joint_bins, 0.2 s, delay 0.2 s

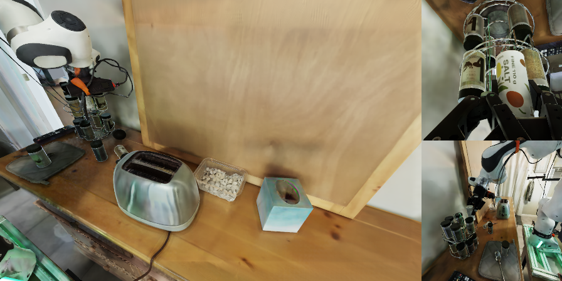R joints 2 -16 11 -136 48 131 -85, 491 219 244, 19 57 -80, -94 33 1, 41. Camera 107 -561 542, 74 34 -58, 46 -89 7

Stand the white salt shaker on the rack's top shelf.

129 128 128 127 130 130 126 6
